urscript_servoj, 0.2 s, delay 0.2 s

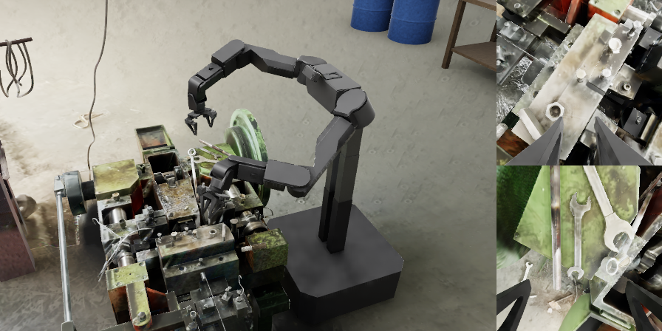R joints -98 38 115 -68 -1 74 -22, 504 -285 124, -8 15 -99, 86 52 0, 99. L joints 58 -20 -57 66 44 68 -65, 626 278 87, 49 33 -81, 56 -83 1, 33. Camera 871 1506 1155, -26 -78 -56, -95 32 0
servoj([-1.7113, 0.6669, 2.0060, -1.1797, -0.0254, 1.2867, -0.3823]) # right
rq_move(2) # right
servoj([1.0071, -0.3559, -0.9923, 1.1556, 0.7687, 1.1791, -1.1344]) # left
rq_move(170) # left

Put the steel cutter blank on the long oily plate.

rq_move(0) # right
servoj([0.9907, -0.3717, -1.0123, 1.1649, 0.6365, 1.4161, -1.2087]) # left
rq_move(169) # left
